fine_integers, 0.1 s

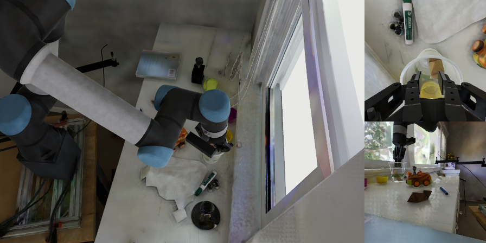R 639 -1 106, 8 12 -99, -83 56 0, 28. Camera 567 -425 933, -4 52 -85, 100 8 0
63897,-146,10579,-14166,26594,1008,2828

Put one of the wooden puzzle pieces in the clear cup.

63813,-187,10753,-14167,26607,1028,2834
